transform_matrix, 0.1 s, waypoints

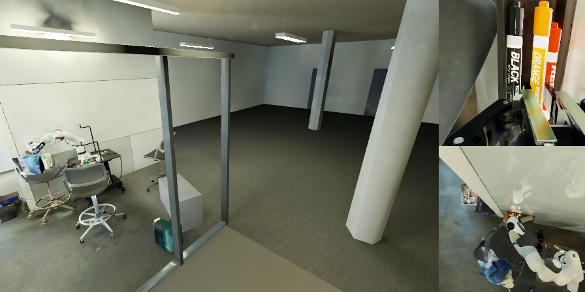R 598 -306 141, -5 -37 -93, 8 -93 36, 15. Camera 822 4220 1611, -68 -65 -35, -69 72 0
matrix: 0.996 0.079 -0.049 0.598 0.055 -0.929 -0.365 -0.306 -0.075 0.361 -0.930 0.141; gripper: 0.015

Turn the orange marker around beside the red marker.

matrix: 0.997 0.062 -0.039 0.598 0.044 -0.932 -0.361 -0.308 -0.059 0.358 -0.932 0.139; gripper: 0.000
